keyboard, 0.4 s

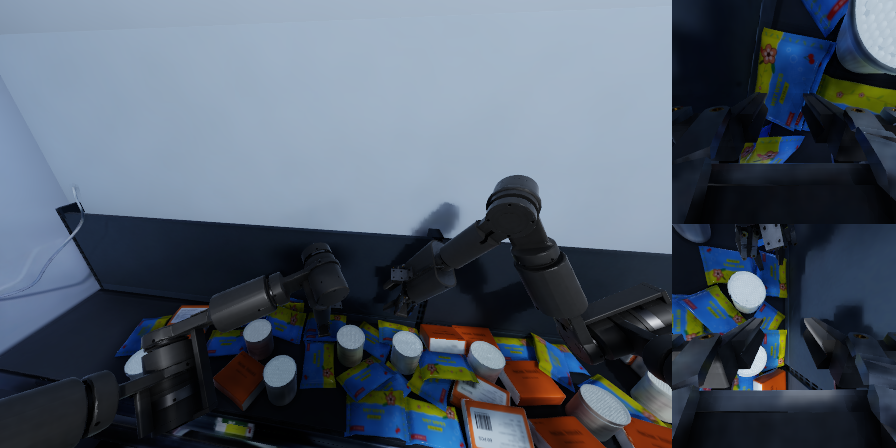R 138 420 437, -32 85 42, 13 -40 91, 45. L -37 568 488, -1 94 35, 17 35 -92, 39. Base. Camera 629, 0 44 90, 100 -1 0

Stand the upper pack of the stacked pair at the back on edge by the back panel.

L> a1 f7 s3
